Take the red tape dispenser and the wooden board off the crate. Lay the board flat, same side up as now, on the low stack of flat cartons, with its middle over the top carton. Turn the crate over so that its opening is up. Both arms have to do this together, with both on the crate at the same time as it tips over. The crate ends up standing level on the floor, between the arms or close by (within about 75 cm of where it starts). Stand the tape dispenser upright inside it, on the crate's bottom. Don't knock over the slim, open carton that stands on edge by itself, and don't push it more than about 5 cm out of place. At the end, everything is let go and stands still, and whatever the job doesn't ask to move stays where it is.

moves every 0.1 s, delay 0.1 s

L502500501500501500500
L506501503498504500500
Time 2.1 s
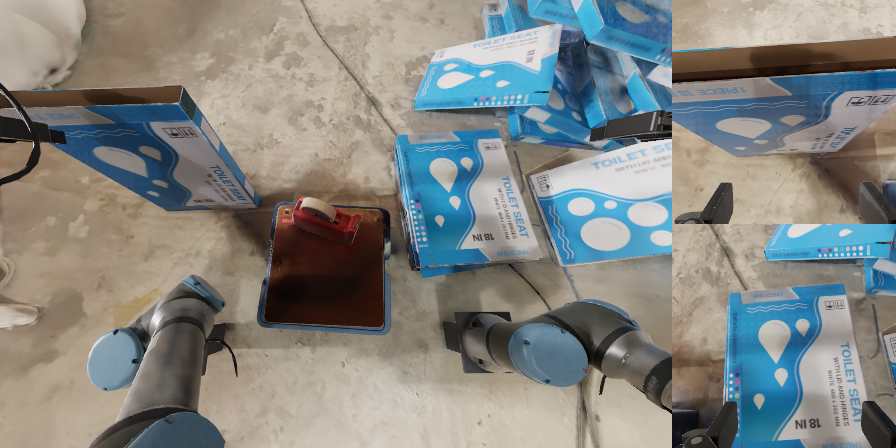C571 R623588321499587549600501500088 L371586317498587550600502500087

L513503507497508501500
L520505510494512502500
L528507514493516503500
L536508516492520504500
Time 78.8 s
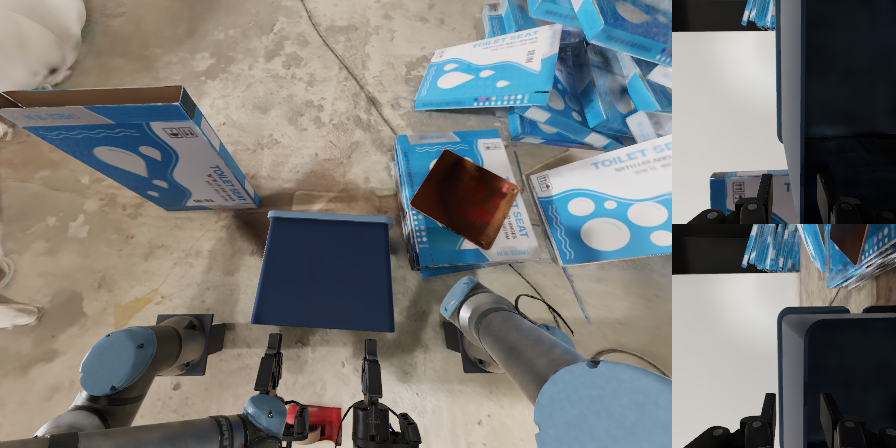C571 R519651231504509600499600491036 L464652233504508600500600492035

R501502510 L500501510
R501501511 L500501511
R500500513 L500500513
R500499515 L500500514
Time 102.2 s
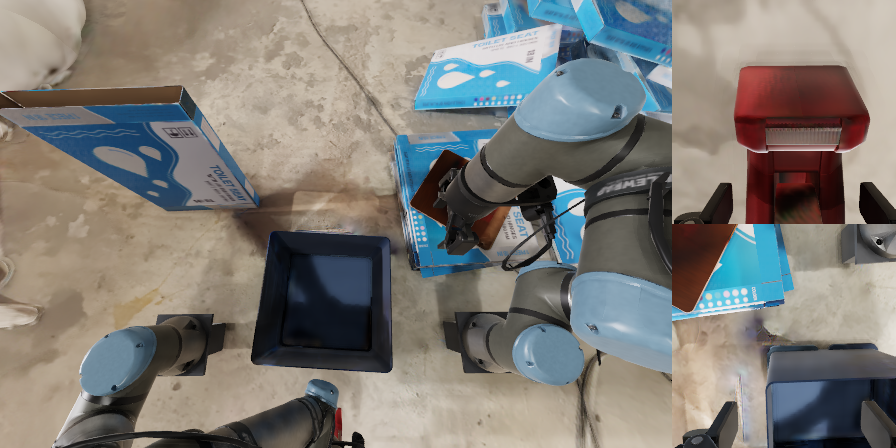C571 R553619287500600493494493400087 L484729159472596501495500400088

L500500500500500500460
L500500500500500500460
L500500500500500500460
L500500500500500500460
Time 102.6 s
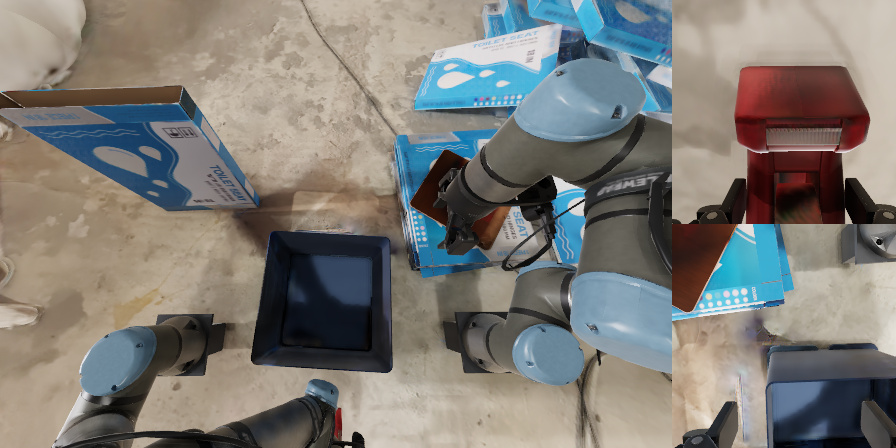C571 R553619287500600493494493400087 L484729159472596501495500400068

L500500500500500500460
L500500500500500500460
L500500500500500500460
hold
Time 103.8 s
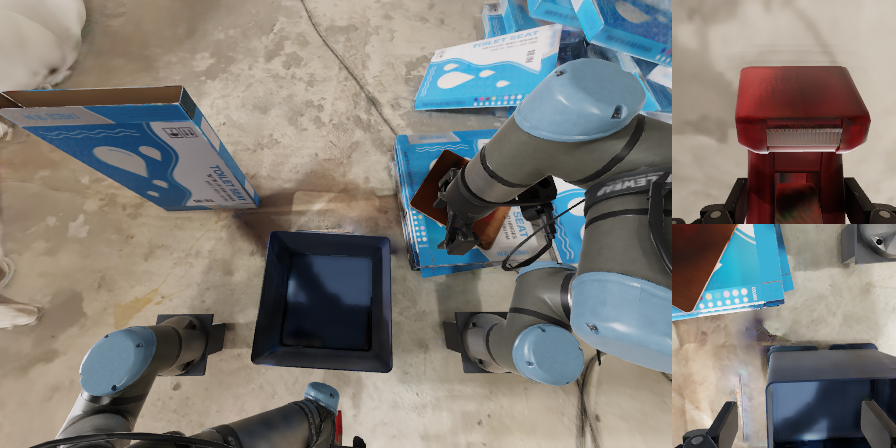C571 R553619287500600493494493400087 L484721159472596501495500400068

L499450517
L500441524
L499442524
L499442524
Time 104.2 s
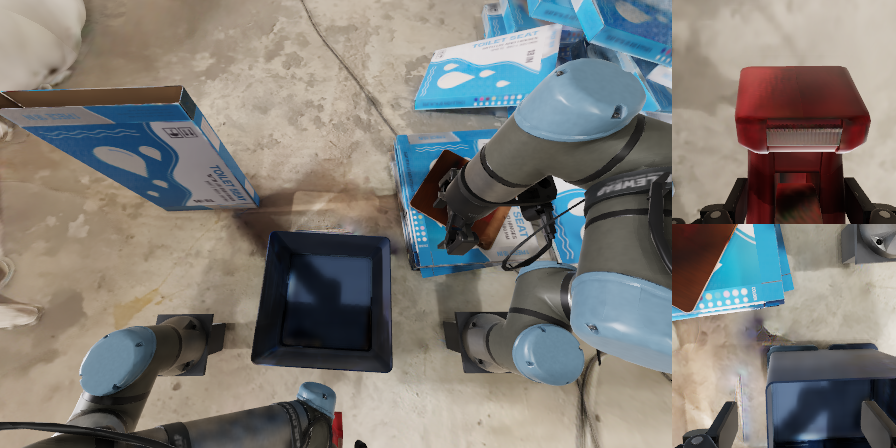C571 R553619287500600493494493400087 L484701165472596501495500400068

L499441524
L500441524
L501441523
L501442523
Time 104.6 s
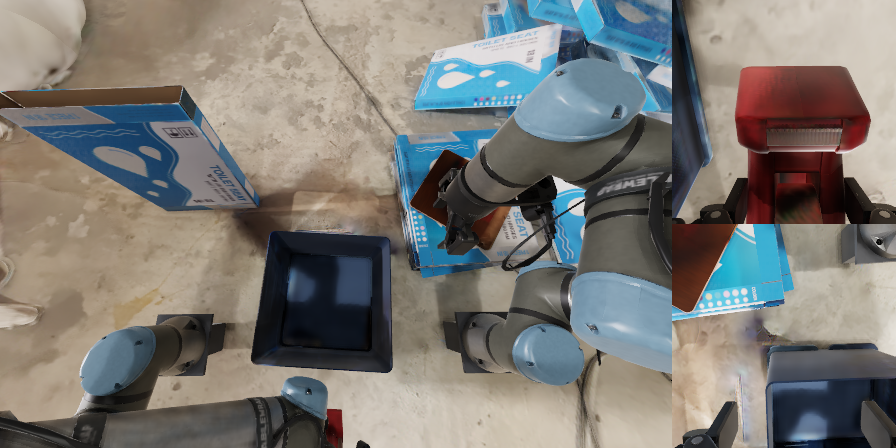C571 R553619287500600493494493400087 L483680174472596501495500400068

L501441524
L500441524
L500441524
L500441523
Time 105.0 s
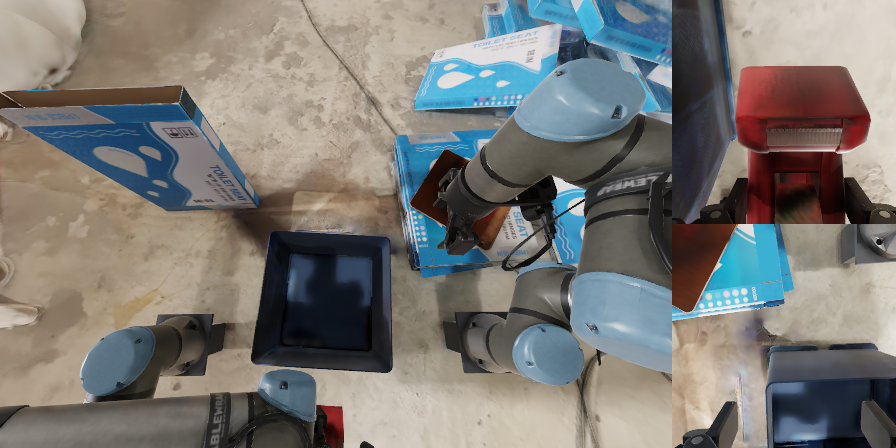C571 R553619287500600493494493400087 L483659183472596501495499400068

L500441524
L500463515
L501484507
hold
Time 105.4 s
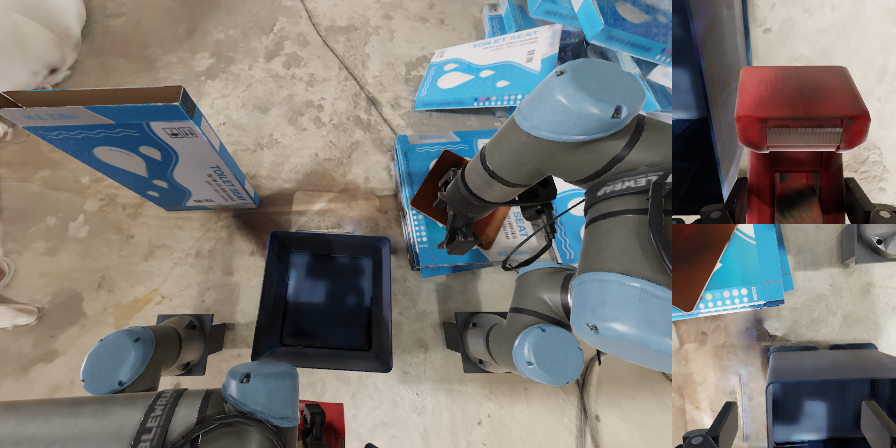C571 R553619287500600493494493400087 L483644189472596501495500400068

hold
L503501507500498500490
L508502526500492500490
L514504554500483500490
L515506580500475500490
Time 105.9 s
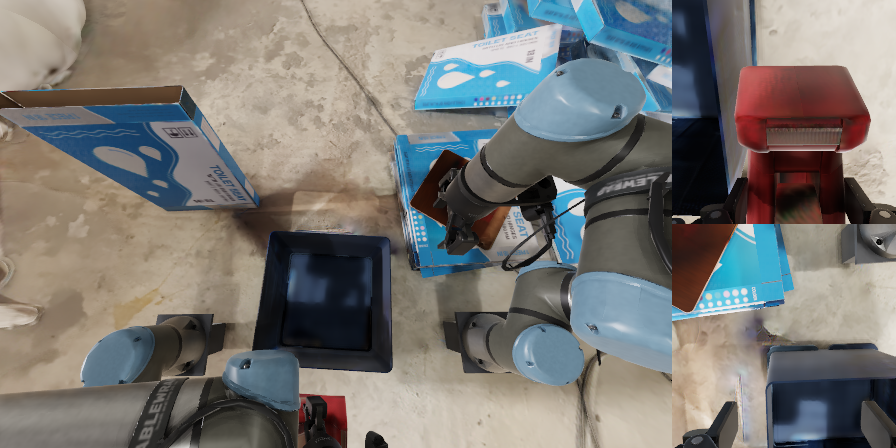C571 R553619287500600493494493400087 L486644197472596498504499400068

L511507597500470500490
L503507605500468500490
L493507603500468500490
L486506593500471500490
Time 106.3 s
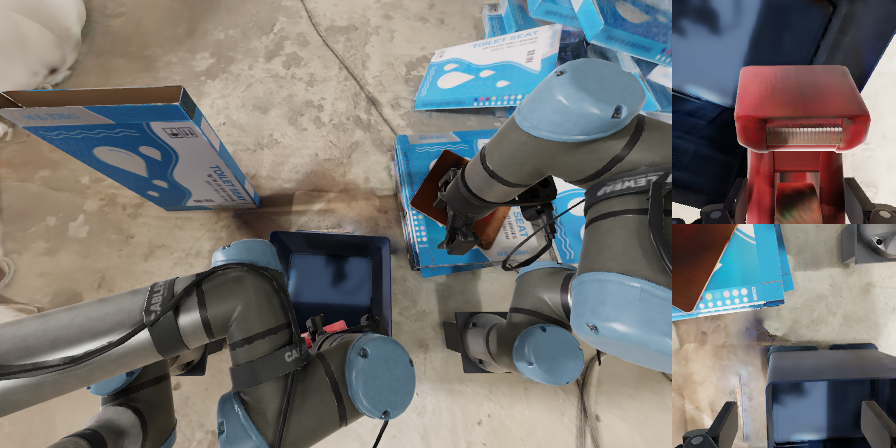C571 R553619287500600493494493400087 L488647234475596488542499409068

L483505573500477501490
L487503546500485500490
L493502520500493500490
L498501504
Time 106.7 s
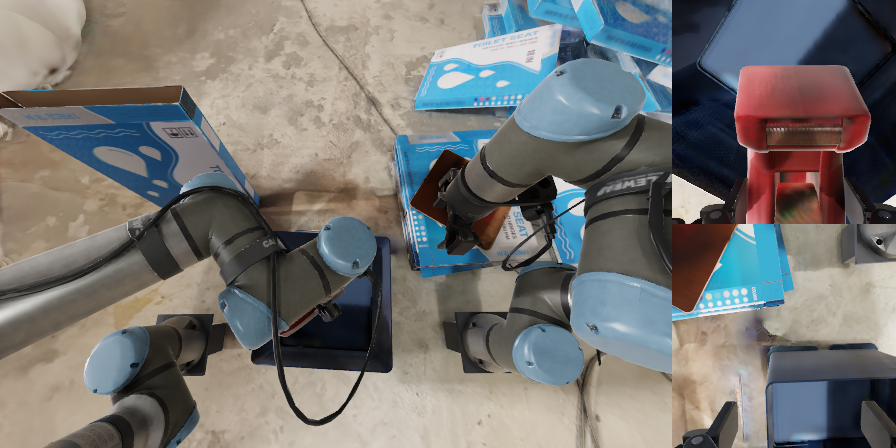C571 R553619287500600493494493400087 L483648253478596483560500420068

hold
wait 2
L502505501
L507520504
L514541508
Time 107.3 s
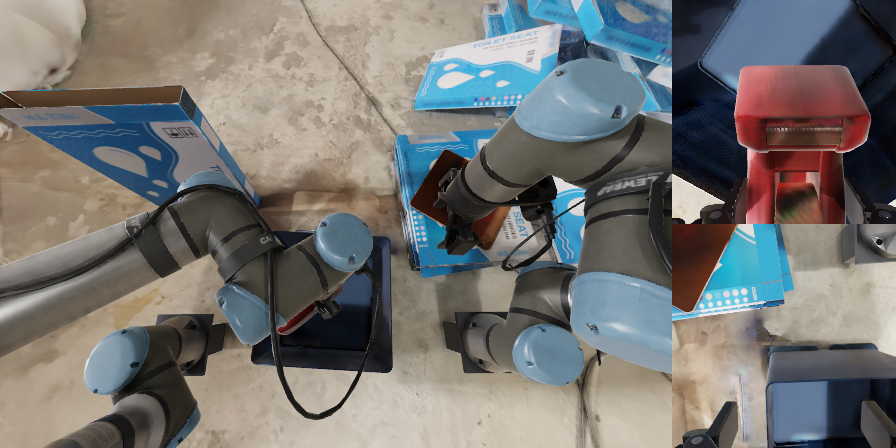C571 R553619287500600493494493400087 L483650255478596483561499421068

L519562509
L521577509
L518589506
L513595502
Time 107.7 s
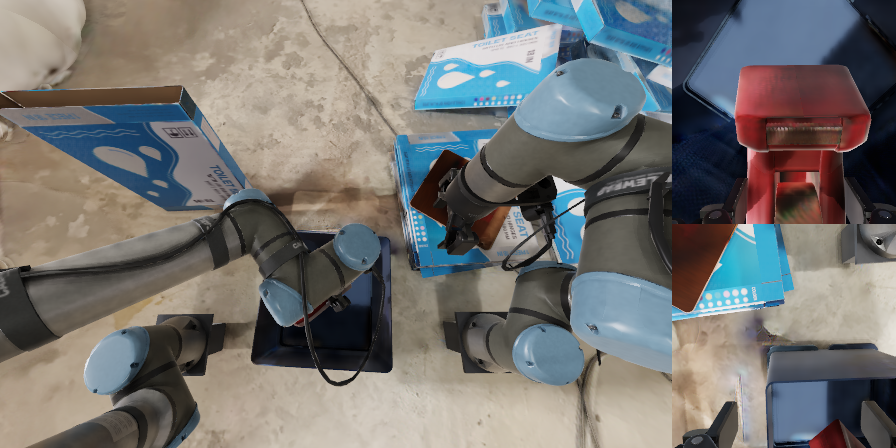C571 R553619287500600493494493400087 L491676258479596483561499421068

L506596496
L500591492
L495582489
L492569488
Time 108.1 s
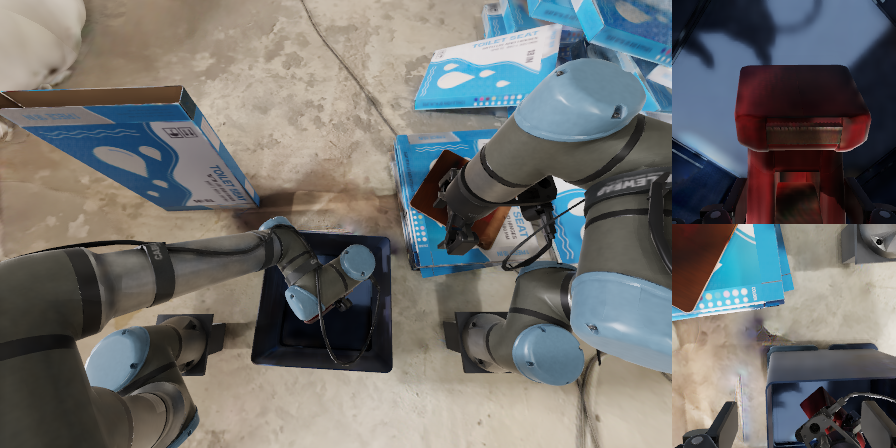C571 R553619287500600493494493400087 L492709256478596483561499421068

L491553489
L493533492
L497514496
L499504498
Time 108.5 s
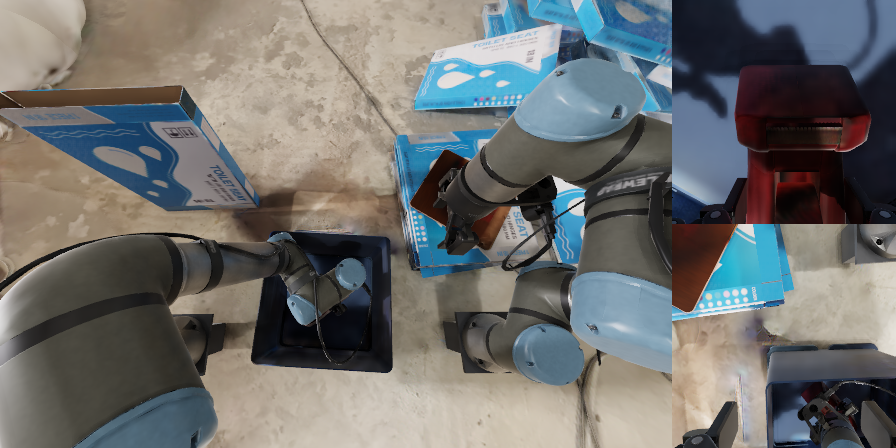C571 R553619287500600493494493400087 L490723253478596483561499421068

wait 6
L500501500500501501490
L500502500
L500502501
L500502501
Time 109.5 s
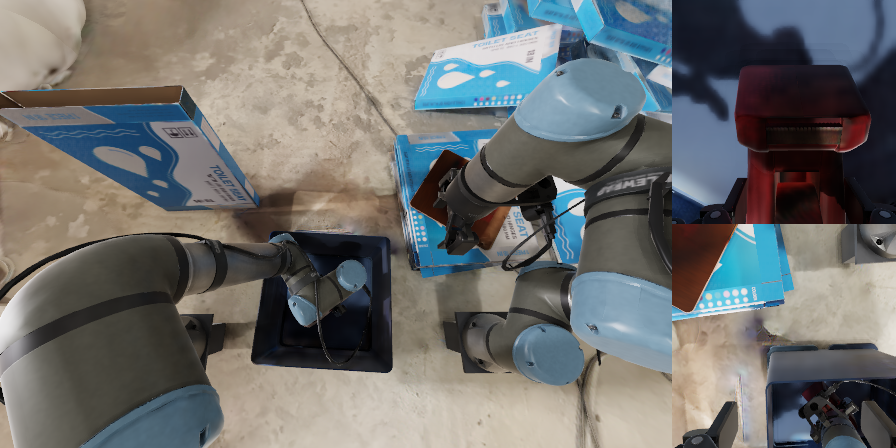C571 R553619287500600493494493400087 L489724253477596483560500420068

L500502501
L500502501
L500502501
L500503501
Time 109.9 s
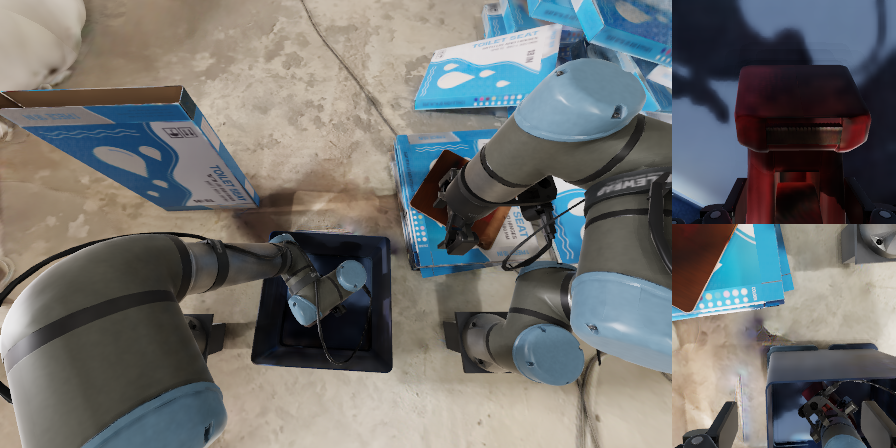C571 R553619287500600493494493400087 L489724253477596483560500420068

L500502501
L500502501
L500502501
L500502501
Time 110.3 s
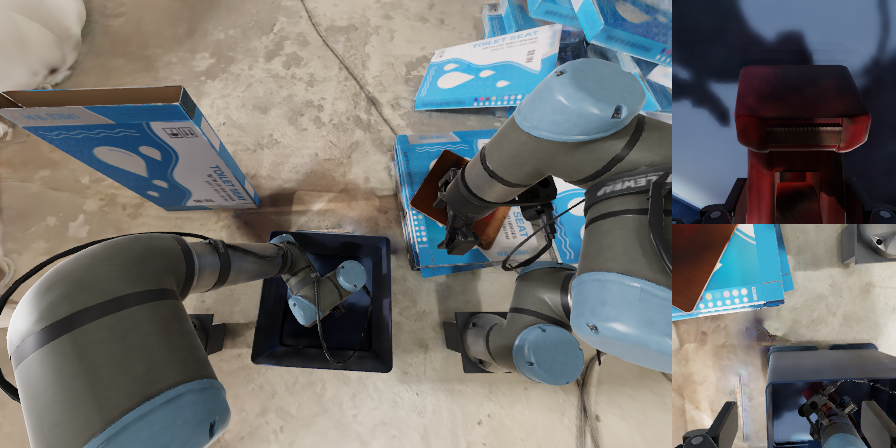C571 R553619287500600493494493400087 L489725253477596483560500420068

L500502501
L500502501
L499503501
L500502501
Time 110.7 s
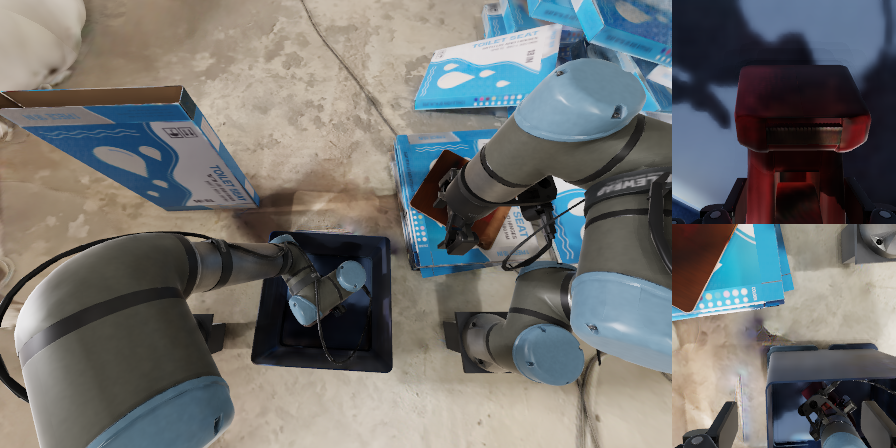C571 R553619287500600493494493400087 L489726253477596483560500420068

L500502501
L500502501
L500502501
L500502501
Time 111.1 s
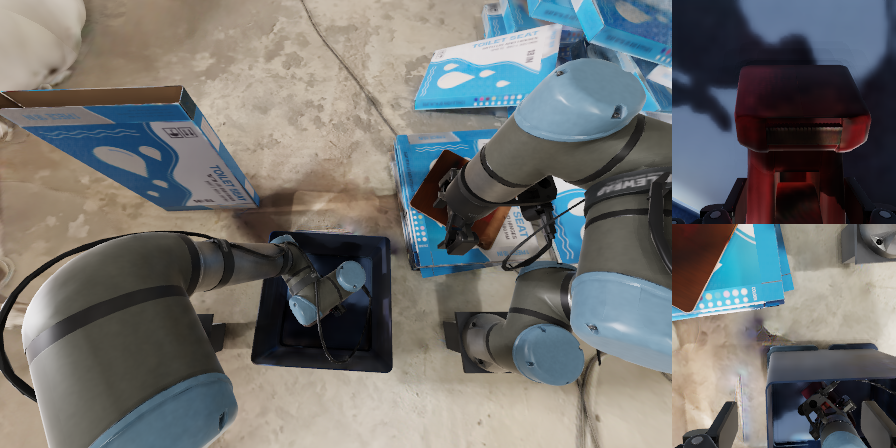C571 R553619287500600493494493400087 L489727253477596483560500420068

L500502501
L500502501
L500502501
L500500500
hold
L500499500
L499498500
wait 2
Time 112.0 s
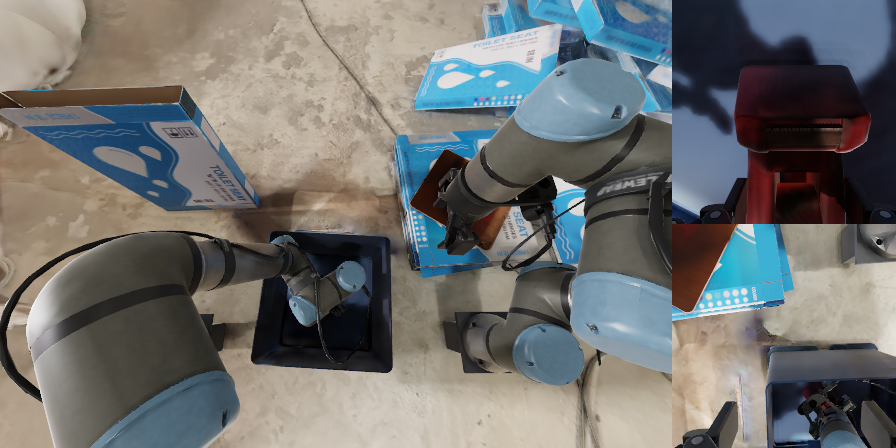C571 R553619287500600493494493400087 L489727253477596483560500420068

hold
hold
L501499501500500500520
L500500501500500500520
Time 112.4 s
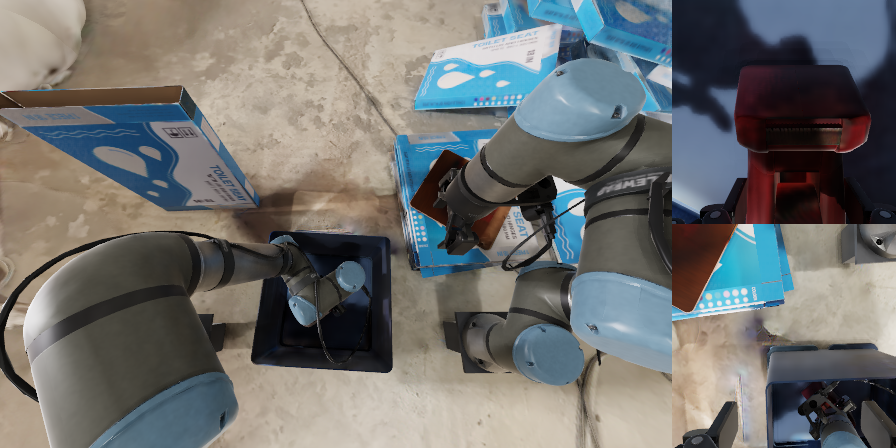C571 R553619287500600493494493400087 L489727253477596483560500420068

L501500501500500500520
L500500500500500500515
L500500500
hold
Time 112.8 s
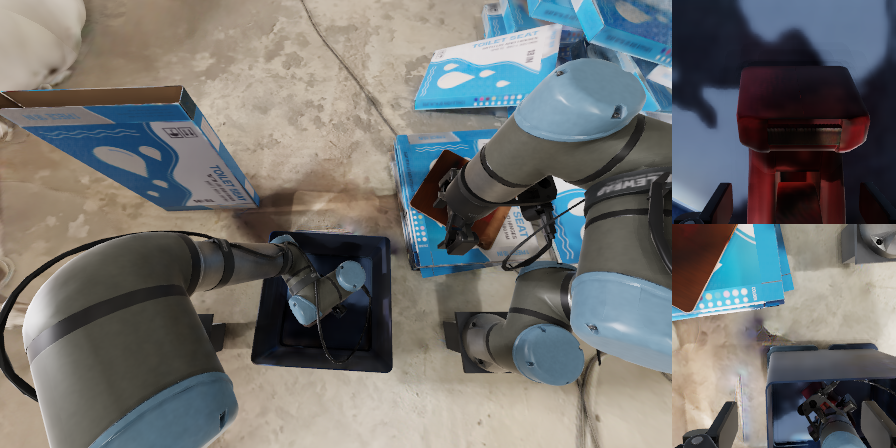C571 R553619287500600493494493400087 L489727253477596483560500420088

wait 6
L500476500
L500452500
L501432500
L501433500
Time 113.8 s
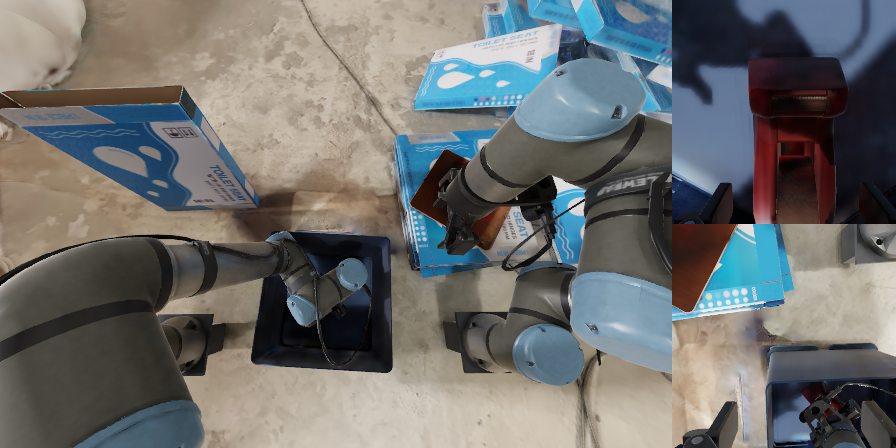C571 R553619287500600493494493400087 L489713253477596482560500420088

L501433500
L501433500
L501433500
L501433500
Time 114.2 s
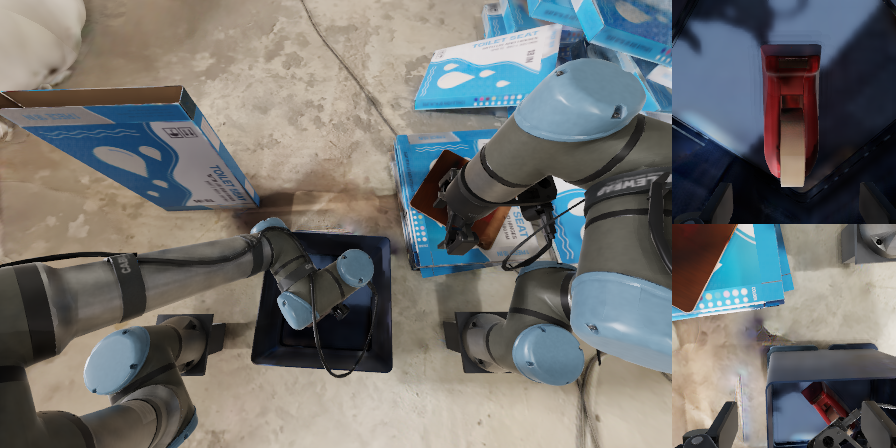C571 R553619287500600493494493400087 L489689253477596482560500420088

L500433500
L500433500
L500433500
L501433500
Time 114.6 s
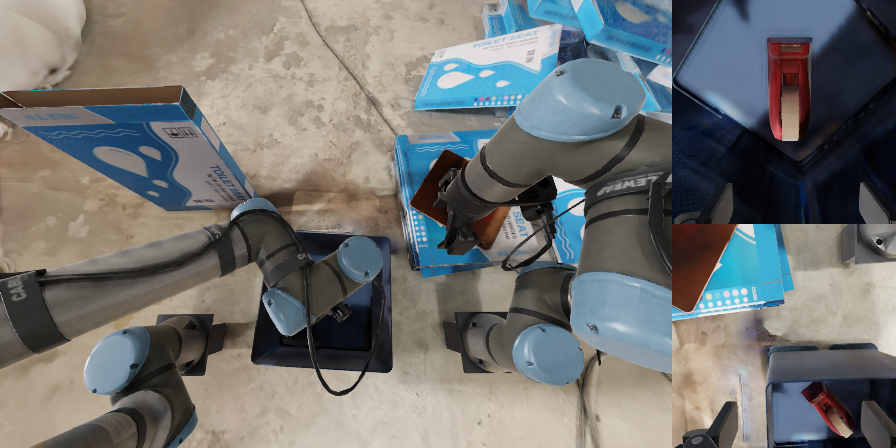C571 R553619287500600493494493400087 L489668253477596482560500420088

L501433500
L501433500
L500457500
L500482500
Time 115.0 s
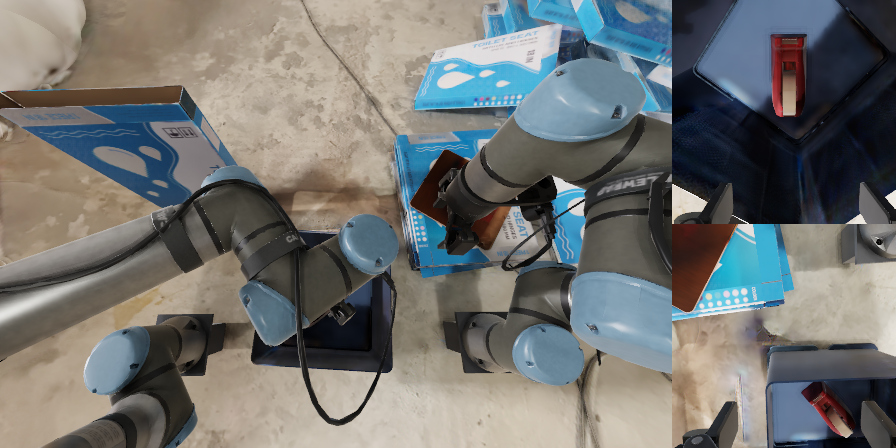C571 R553619287500600493494493400087 L489642253477596483560500420088

hold
hold
hold
hold
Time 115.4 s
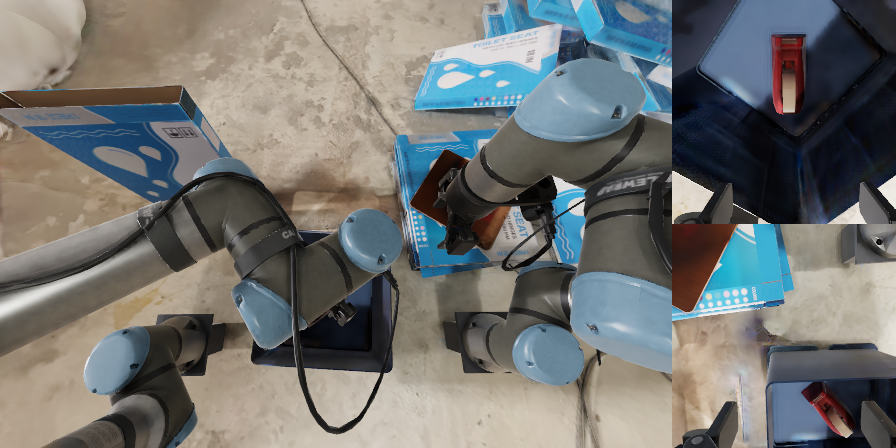C571 R553619287500600493494493400087 L489642253477596483560500420088

hold
hold
hold
hold
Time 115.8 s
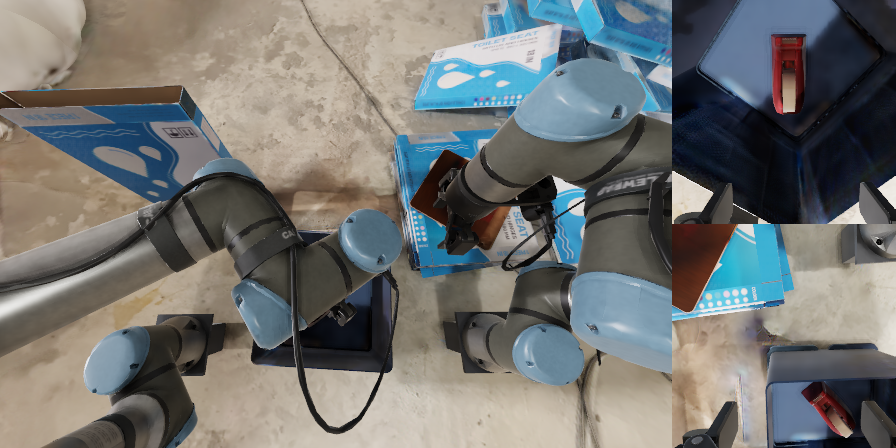C571 R553619287500600493494493400087 L489642253477596483560500420088

hold
hold
hold
hold
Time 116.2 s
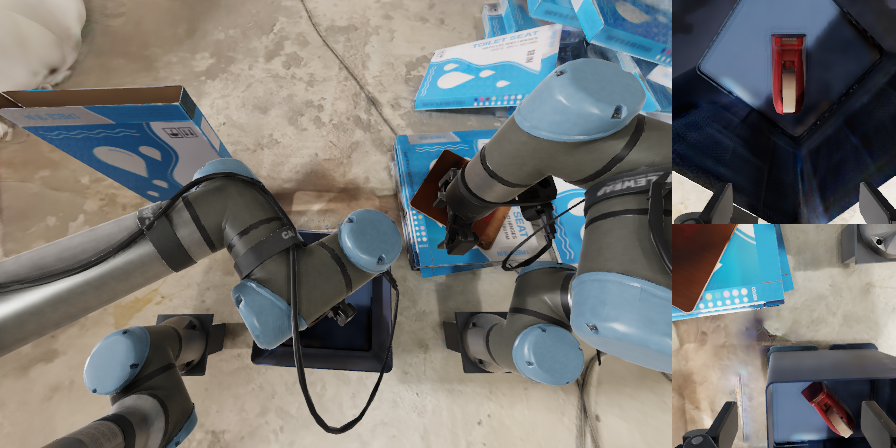C571 R553619287500600493494493400087 L489642253477596483560500420088

done
